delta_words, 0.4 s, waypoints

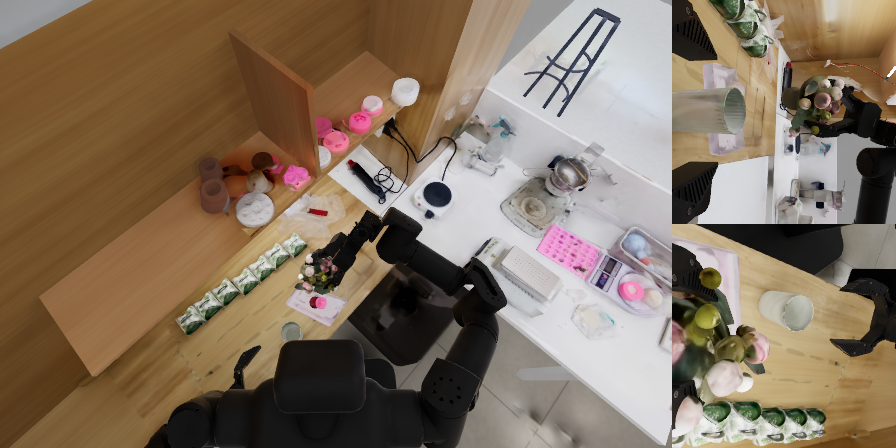R -65 1039 286, -52 76 -38, -80 -28 54, 64. L -192 1104 71, 55 16 82, 83 0 -56, 92. Camera 1214, -1 91 41, 100 1 0

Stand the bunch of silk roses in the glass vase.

R left 44 up 22 near 76 tipnear 22 cw 12 tipleft 10 close 40 L right 0 tipaway 0 open 1
